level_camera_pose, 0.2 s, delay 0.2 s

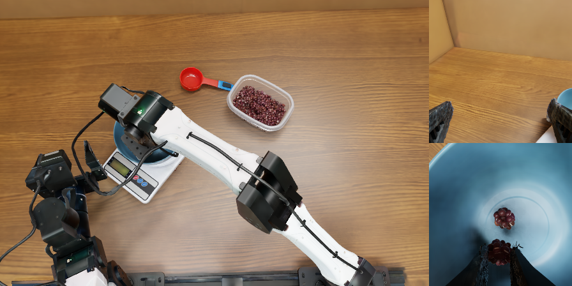R -170 807 294, -19 97 16, 72 3 69, 17. L -323 716 235, -29 17 94, 95 0 30, 90. Camera 897, -1 94 34, 100 1 0
R458702323481597516572503569017 L419679309471517594595500530090

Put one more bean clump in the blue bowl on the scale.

R458696324478596519575505566028 L419679309470517594595500530090
